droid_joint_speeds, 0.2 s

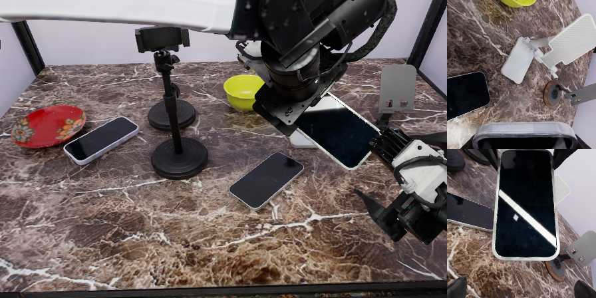R joints 98 59 17 -8 69 10, 142 -197 128, 91 30 -29, 42 -68 60, 94. L joints -71 127 116 -46 -29 -101, 254 -97 167, 60 -31 -74, 42 -67 61, 76. Camera -157 32 435, 75 -1 -66, -2 -100 -1

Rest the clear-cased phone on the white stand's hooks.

[0.00, 0.00, 0.00, 0.00, 0.00, 0.00, 0.00, 0.01, 0.00, 0.02, -0.01, 0.00, 0.01, 0.35]
